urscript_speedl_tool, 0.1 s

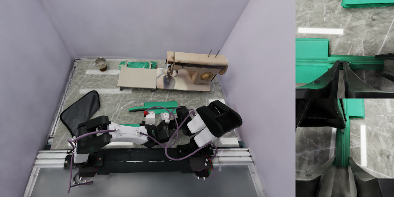R 74 842 283, -95 31 -7, -7 1 100, 25. L 5 830 279, -11 66 74, 99 9 6, 10. Camera 861, 2 86 51, 100 -2 0

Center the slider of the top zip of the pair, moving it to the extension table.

speedl(in_tool([0.040, 0.000, -0.017, 0.09, 0.00, -0.04]), a=5) # right
rq_move(255) # right
speedl(in_tool([0.009, -0.049, -0.010, 0.01, -0.03, 0.02]), a=5) # left
rq_move(255) # left
